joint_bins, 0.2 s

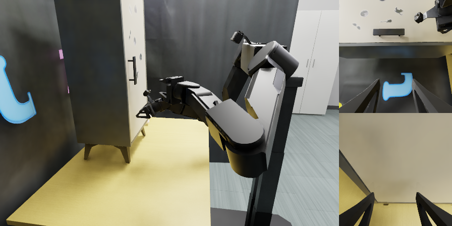R joints -20 -1 21 -90 0 -21 45, 560 -100 286, 90 1 -43, 0 -100 -1, 64. L joints 37 -57 -50 133 -25 -11 -25, 395 123 493, 79 -61 1, 1 0 -100, 49. Camera 242 985 698, 13 -93 -34, -99 -14 0

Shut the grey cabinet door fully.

136 130 130 111 132 126 137 163 128 128 128 128 128 128 128 127
